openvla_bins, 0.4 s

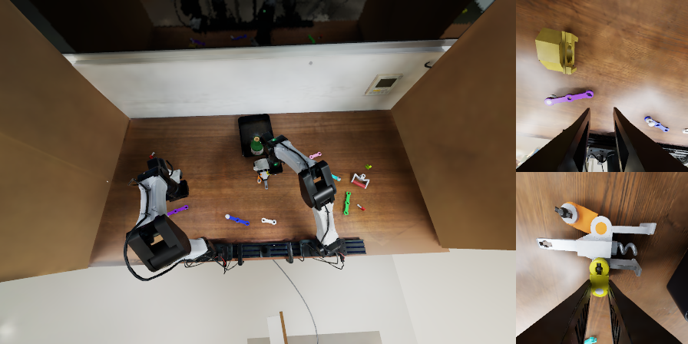R 80 -3 937, 3 41 91, -15 -90 41, 22. L -336 106 820, 2 36 93, 95 -29 9, 31. Camera 910, -1 -37 -93

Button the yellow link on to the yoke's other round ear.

128 128 128 128 128 128 0 128 128 128 128 128 128 82
